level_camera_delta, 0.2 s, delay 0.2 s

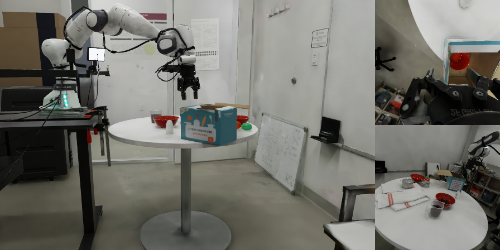R 14 119 1346, 9 99 -6, 62 -1 79, 84. Camera 321, 0 18 98, 100 0 0

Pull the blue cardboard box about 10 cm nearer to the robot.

R501520500500499501461
